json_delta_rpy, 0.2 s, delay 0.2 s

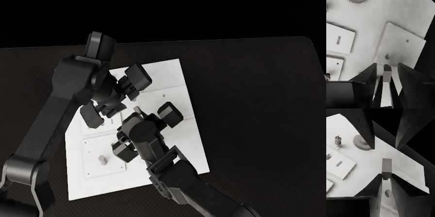R 447 50 94, 84 28 -47, 49 -77 41, 9. L 476 81 122, 22 -34 -92, 48 -78 40, 28. Camera 146 0 778, 43 -1 -90, -1 -100 1

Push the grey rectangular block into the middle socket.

{"right": {"grip": 0.00}, "left": {"position": {"x": -2.1, "y": -5.7, "z": -8.6}, "rotation": {"roll": 0.2, "pitch": -0.3, "yaw": -0.6}, "grip": 0.32}}
